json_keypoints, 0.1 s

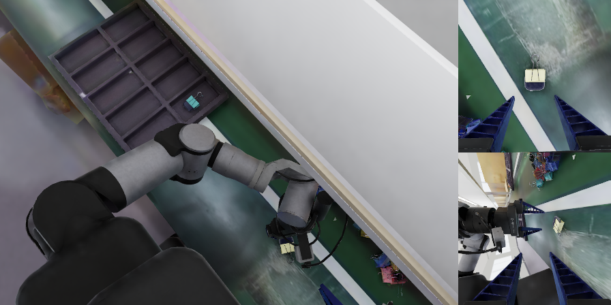R 294 -244 143, 21 91 -36, -8 -35 -93, 48. L 331 -93 61, -16 -30 -94, -87 48 -1, 71. Camera 183 8 1015, 18 22 -96, 76 -65 0
{"right": {"points": [269.3, -352.5, 186.7, 297.1, -231.5, 174.5, 291.6, -255.5, 111.4]}, "left": {"points": [350.7, -56.2, 174.0, 291.5, -70.5, 61.0, 371.2, -114.7, 61.6]}}

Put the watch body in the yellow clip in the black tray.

{"right": {"points": [269.6, -352.4, 186.7, 297.2, -231.4, 174.6, 291.7, -255.5, 111.4]}, "left": {"points": [348.6, -60.6, 162.5, 289.6, -74.5, 49.4, 369.2, -118.8, 50.0]}}
